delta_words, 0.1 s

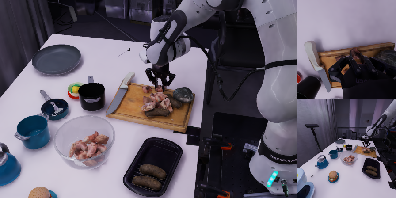R 49 933 1138, 0 100 0, 91 0 -40, 32. Camera 970, 0 66 75, 100 0 0

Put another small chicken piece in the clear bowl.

R right 1 up 45 near 2 cw 1 close 32
